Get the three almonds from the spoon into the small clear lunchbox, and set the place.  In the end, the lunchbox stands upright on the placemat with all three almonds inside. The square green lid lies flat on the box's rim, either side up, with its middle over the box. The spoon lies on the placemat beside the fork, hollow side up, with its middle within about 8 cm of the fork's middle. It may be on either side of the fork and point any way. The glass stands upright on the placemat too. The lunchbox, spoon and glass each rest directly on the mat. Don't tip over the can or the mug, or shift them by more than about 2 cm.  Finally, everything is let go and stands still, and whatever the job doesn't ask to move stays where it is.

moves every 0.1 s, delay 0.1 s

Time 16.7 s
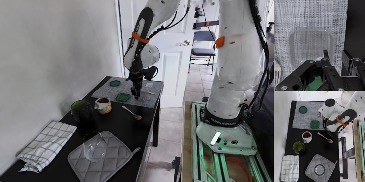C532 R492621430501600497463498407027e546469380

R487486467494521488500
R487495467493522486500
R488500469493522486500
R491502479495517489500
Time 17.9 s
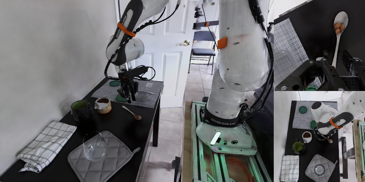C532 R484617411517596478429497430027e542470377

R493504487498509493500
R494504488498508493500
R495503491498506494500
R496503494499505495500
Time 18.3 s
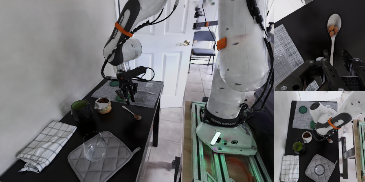C532 R483617409519595475425497434027e541470377

R497503495499503495500
R498503496500503496500
R498503496500503496500
R498503496500503496500
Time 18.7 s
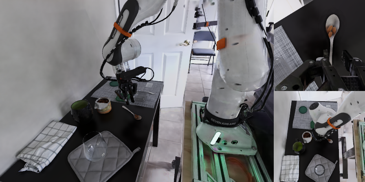C532 R483617409519595474424498436027e540471377

R498503497500502497500
R498503498
R500502500
hold
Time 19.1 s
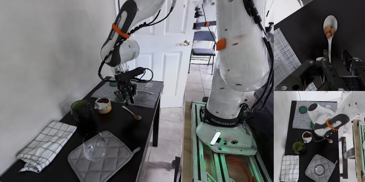C532 R482618407521594473422500437027e539471377

R501499501
R501498501
R501498501
R502498501
R502499501
R502499501
R502499501
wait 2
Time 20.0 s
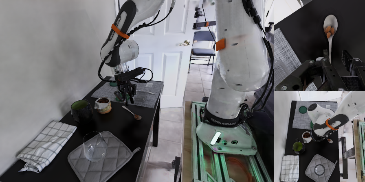C532 R482618408521594473422500437027e538472377

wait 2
R501510499
R501518499
R502524500
R500528500
R498529501
R496527500
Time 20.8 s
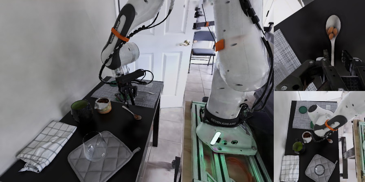C532 R484622408523594473422502437027e536473378

R495524499
R494521499
R493519499
R492518499
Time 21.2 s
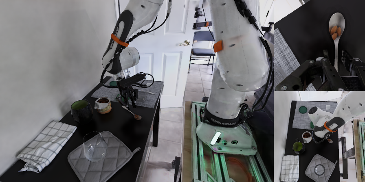C532 R485627408524594474422502437027e533475379

R492518499
R492516499
R492513500
R492511500
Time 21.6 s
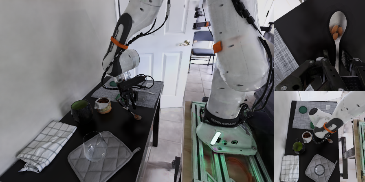C532 R485629408524594474422502437027e532476380

R491509500
R491509500
R491509500
R493508500
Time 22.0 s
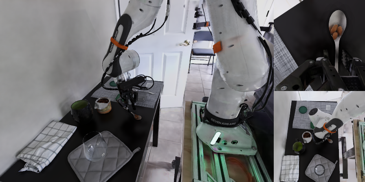C532 R484630407522594474422501437027e531477380

R496506501
R498503502
R499500502
R500499502
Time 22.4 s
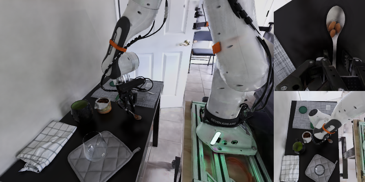C532 R483632408522594474423500437027e530478380

R500498500
hold
R501498499
R501498499
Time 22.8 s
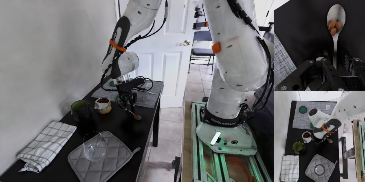C532 R482632408521594474422500437027e530478381

R501498499
R501498499
R501498499
R501498499
R501499499500500499472
R501499499500500499472
R501499499500500499476
R501499499500500499486
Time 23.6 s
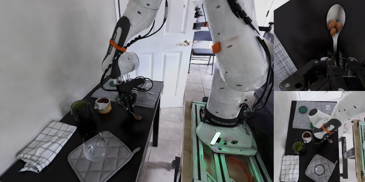C532 R482632408521594474422500437007e530478381

R501499499500500499493
R501499499500500499493
R501499499500500499493
hold
R501494500501500500493
R500490500502500502493
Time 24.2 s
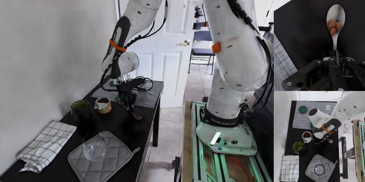C532 R482632408522594473423500437006e531477380

R500479501505500503493
R502471500507500505493
R504463499509501506493
R505459500511501508493
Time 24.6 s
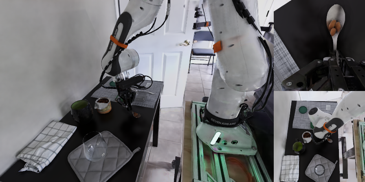C532 R481625408519595476423499436006e535474378

R506469500509501506493
R507482500506501505493
R507493500504501503493
R506501502504501502493
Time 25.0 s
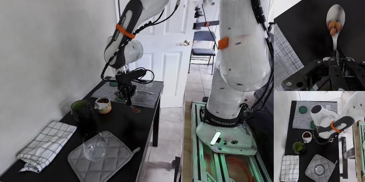C532 R481617407514597481423499437006e543469375

R504504503504501501493
R503504504503500501493
R502503503
R501501502
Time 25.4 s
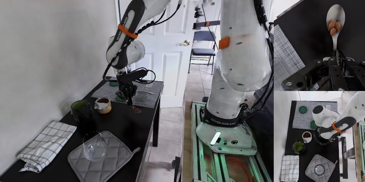C532 R482618408514598483422500437006e544469374

hold
hold
hold
hold
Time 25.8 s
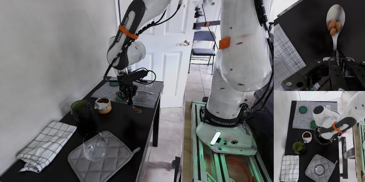C532 R482618408513598484423500437006e544468374

R500498509501499501493
R500498517501498501493
R500497531502496502493
R499496541503494503493
R498496549503492504493
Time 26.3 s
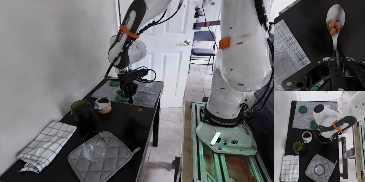C532 R483617414512598487423501436006e544468375

R497496553502491504493
R497498554502490504493
R496500555502490504493
R495502555503490503493
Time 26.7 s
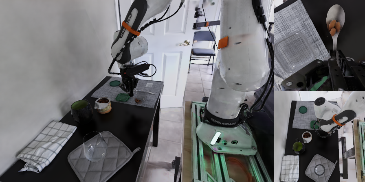C532 R483614428508599491428499431006e545469377

R495504553503490503493
R495505541502492502493
R495506536501492501493
R495506533501492501493
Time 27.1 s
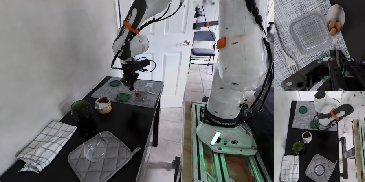C532 R483613439505600495432500427006e544470380

R495506531501493502493
R496506529500494502493
R496506525500495501493
R496507520497493506493
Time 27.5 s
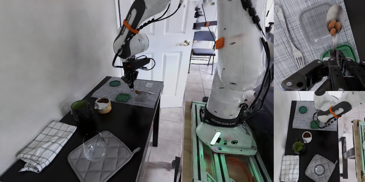C532 R483612446504600497435500424006e544471382

R496507516495491512493
R496508511493490517493
R498508507492490520493
R499508503492489521493
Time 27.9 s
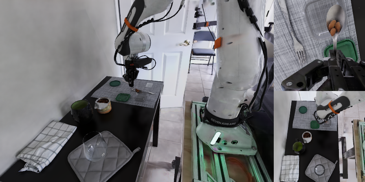C532 R483613449491599492441488420006e545471385

R499507501492489521493
R499505500492489522493
R498504499492489522493
R497503497490488521493
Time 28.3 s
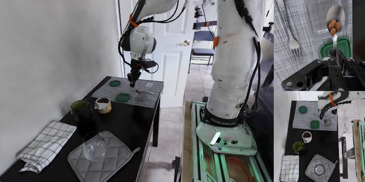C532 R484614449472595483453471417006e548471389

R496503497489487521493
R493502499488486520493
R490502502488485521493
R488502505488485521493
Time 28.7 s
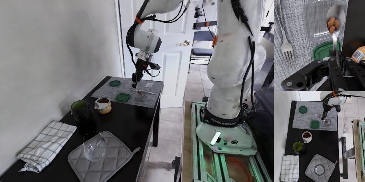C532 R487613447460587469469456416006e550472393

R487503506487485521493
R487503506487486521493
R486503507487486522493
R486503507488487522493
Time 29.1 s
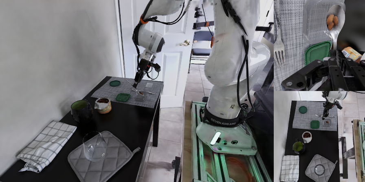C532 R488613446453575453488442419006e551477401

R486503508488487522493
R485502508491491518493
R485502509494494513493
R485501508497497510493
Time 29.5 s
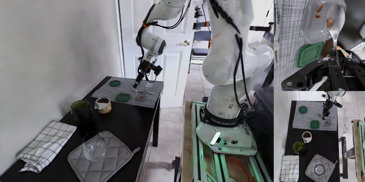C532 R488614446450565443503435424006e550482408

R485498506498498508493
R487497505498499508493
R488496505498499507493
R491498506499500506493
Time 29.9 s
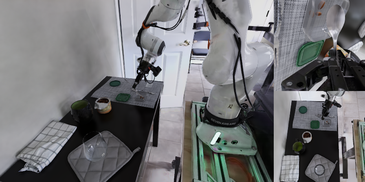C532 R485614447449562441506434425006e550484411

R494500505499500504493
R497501503
hold
hold
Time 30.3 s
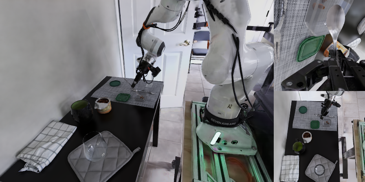C532 R484614448446560440509434426006e551486413

hold
R500499498
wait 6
R501494499502503496493
R500488500504505493493
R500480500506509487493
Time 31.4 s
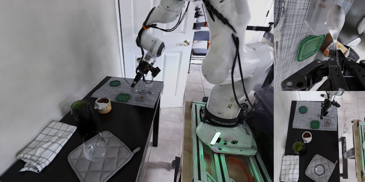C532 R484613449446560441508434425006e551484411

R499473500508512482493
R505477502510511477493
R512485505512509474493
R520497511513505473493
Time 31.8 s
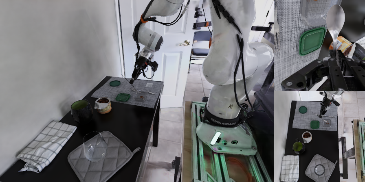C532 R482607451453573451489440421006e551478404

R525508516513503473493
R528515521513502473493
R528519524512501473493
R526519527512500474493
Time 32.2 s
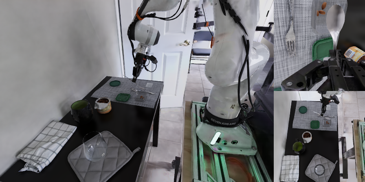C532 R489609455473588461475454415006e549475398

R523518530513500474493
R521519533513500474493
R520521535513500474493
R519522536513500474493
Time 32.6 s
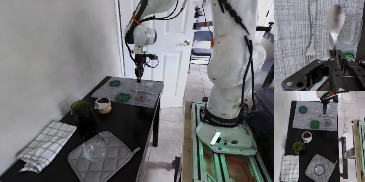C532 R497613461497595470467471410006e545477398

R519523538514500474493
R516526536513500476493
R513528532511500479493
R510527528510500483493
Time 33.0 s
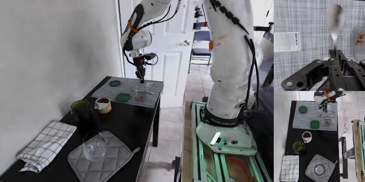C532 R503618468519596480463488408006e539481399

R507526523507500487493
R504522519506500491493
R502519517505500494493
R501515515505500495493
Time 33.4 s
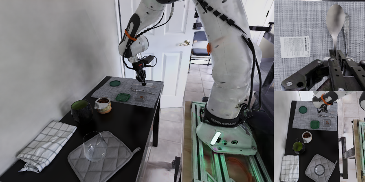C532 R505625470527595483463494407006e534486401

R501513514505499496493
R500512514505499496493
R500513513505499496493
R499513513505500496493
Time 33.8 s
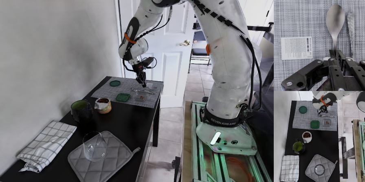C532 R505628471529594484463495407006e532488402

R499510512504500497493
R499507512504500497493
R499505512504500498493
R499503511504500498493
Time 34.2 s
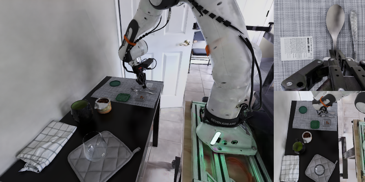C532 R505630471530594484463496407006e531489403

R499503511504500498493
R499503511504500498493
R499503509503499498493
R499503506
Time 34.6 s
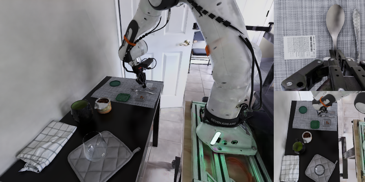C532 R505630473530594486463498407006e530490403

R500502503
hold
hold
hold
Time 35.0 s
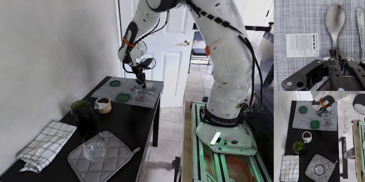C532 R505631474532594487463500407006e530491403

hold
hold
hold
R500499499500500500523
R500498499500500500523
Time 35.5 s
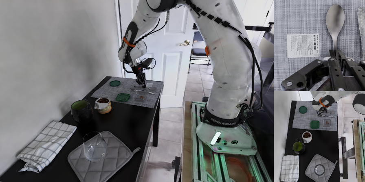C532 R505631474532594487463500407007e530491403

R500498499500500500522
R500498499500500500513
R498486497
R497474496
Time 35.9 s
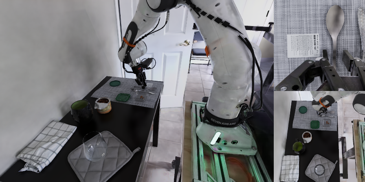C532 R505630474532594487463500407030e530490403

R489468488501499503500
R484465479501498505500
R479472469500498506500
R476480462500497507500
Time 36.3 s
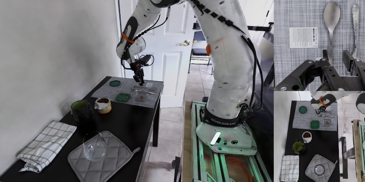C532 R499622473528595491466501406030e532486399

R474489459501497508500
R472494459501497509500
R471497459501497510500
R471498459501497510500
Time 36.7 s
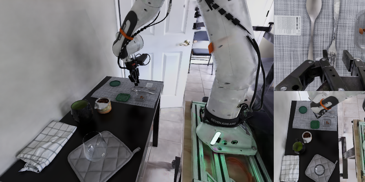C532 R490620464522597494470501405030e533482394

R471497460501498510500
R471497460500498510500
R471496460500498510500
R471496461500498510500
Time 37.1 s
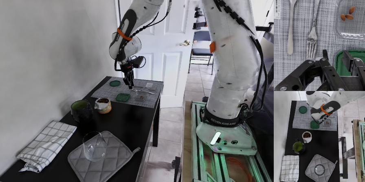C532 R480619455515599497474501403030e534479390

R481496470500499507500
R483496472500499507500
R484496474500499507500
R484497475500499507500
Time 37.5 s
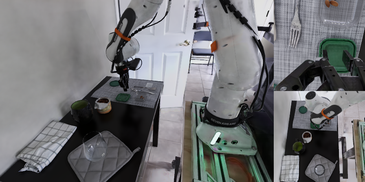C532 R473619448509600499477501403030e534477387

R489497479499500505500
R491497481499500505500
R492497483499500504500
R493497483499500504500
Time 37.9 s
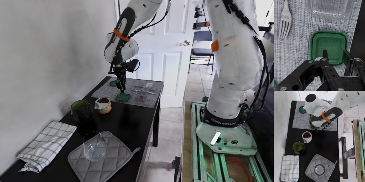C532 R469618444505600500479501402030e534477386

R493497483499501504500
R494497484499501504500
R494498485499501504500
R495498485499500504500
